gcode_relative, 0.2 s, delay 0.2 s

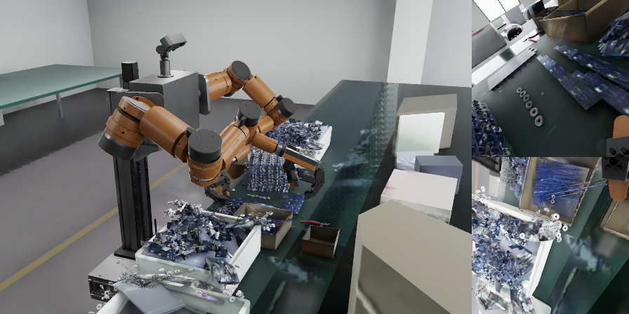R 582 -220 232, -22 -8 -97, -88 44 17, 39, tips -95 -77 146, -95 -114 151, -72 -132 148, -38 -90 41, -19 -109 34. L 166 50 19, 58 -14 -81, -13 -99 8, 36, tips -97 76 147, -95 113 148, -68 128 147, -36 90 43, -18 109 35. Camera 855 -1678 901, -32 88 -34, 94 34 0

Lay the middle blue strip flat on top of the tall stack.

T1 G91 G1 X0.0 Y0.0 Z0.0 A0.0 B0.0 C0.0 S37.4
T2 G91 G1 X-0.4 Y-0.2 Z-1.5 A-0.1 B0.0 C-0.1 S13.9
T2 M100 (thumb) -1.0 1.8 -1.7
T2 M100 (index) -1.1 0.5 -2.1
T2 M100 (middle) 4.4 -7.4 -4.3
